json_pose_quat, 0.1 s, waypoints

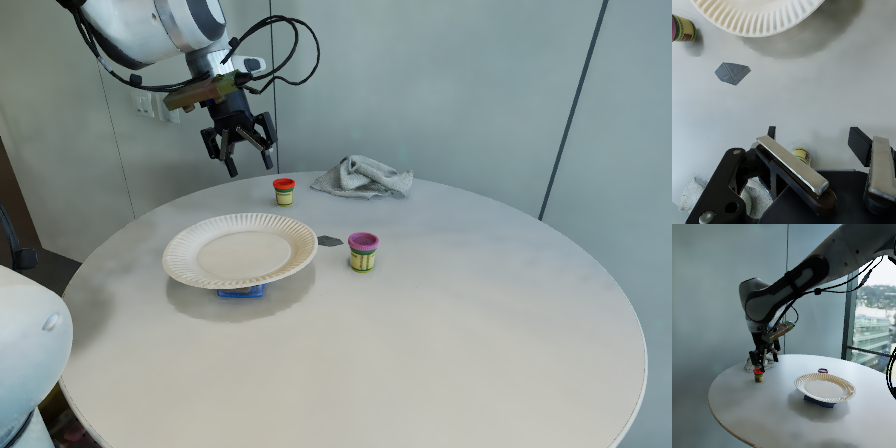R 537 73 110, 4 -29 -96, -16 94 -30, 78. Camera -62 -350 346, 84 33 -44, 38 -92 3
{"arm": {"position": [0.537, 0.073, 0.110], "rotation": [0.007, -0.082, 0.985, -0.149], "gripper": 0.078}}

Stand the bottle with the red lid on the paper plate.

{"arm": {"position": [0.621, 0.066, 0.091], "rotation": [-0.001, -0.115, 0.993, -0.026], "gripper": 0.087}}
